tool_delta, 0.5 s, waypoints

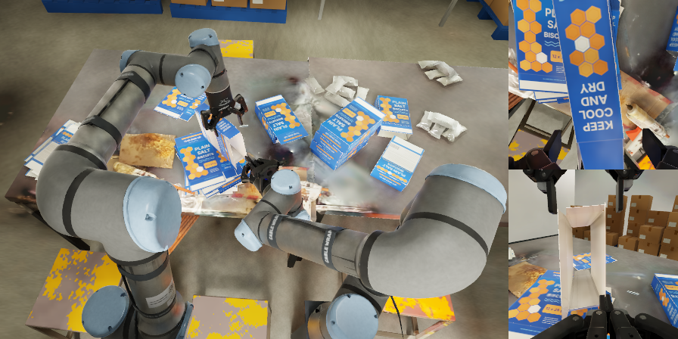R -5 849 613, -47 22 86, 87 -7 49, 2. L -68 759 667, 18 97 -14, 87 -9 49, 88. Camera 1037, 2 83 56, 100 -2 0

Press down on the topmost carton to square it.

R500500500500500500498 L492513524500500500499
